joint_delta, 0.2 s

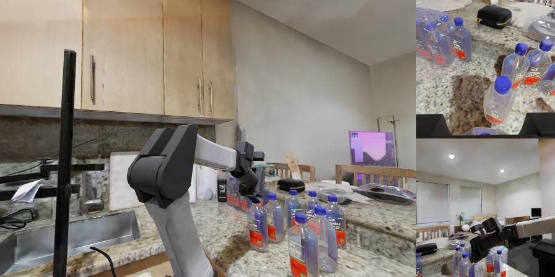R joints 25 69 56 -16 0 -1, 333 158 177, 78 38 -49, 44 -90 1, 27. Camera -128 -317 376, 48 87 6, 88 -48 -3

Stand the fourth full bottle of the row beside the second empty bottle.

R508512482507499507473
